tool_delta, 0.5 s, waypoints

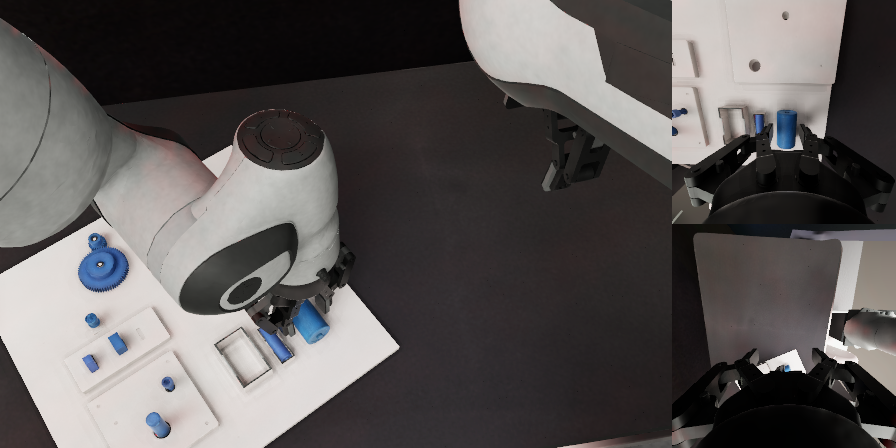R 173 482 381, 1 100 2, 23 2 -97, 85. L -41 759 340, 1 100 -1, 80 -1 60, 42. Camera 797, 0 85 52, 100 0 0

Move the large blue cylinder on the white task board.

R500500500500500500501 L499501500500500500458
